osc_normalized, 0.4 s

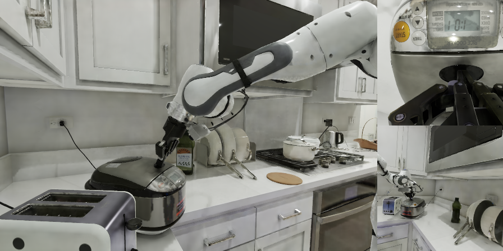R 544 281 215, 35 23 -91, -54 84 0, 0. Camera -15 572 392, 80 -59 -8, -59 -81 1

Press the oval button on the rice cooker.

[-0.337, -0.284, 0.300, 0.001, 0.001, 0.001, 1.00]
